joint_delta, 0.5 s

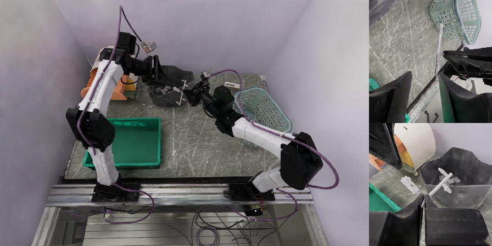R joints 37 86 55 31 -3 10, 378 1 282, 76 64 -1, 63 -75 -17, 5. L joints -10 113 120 -61 47 -16, 407 94 299, 26 -80 -54, -32 -60 73, 42. Camera -125 37 852, 51 -4 -86, -1 -100 4

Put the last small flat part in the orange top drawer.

R500500500500500500496 L444491426590502426501
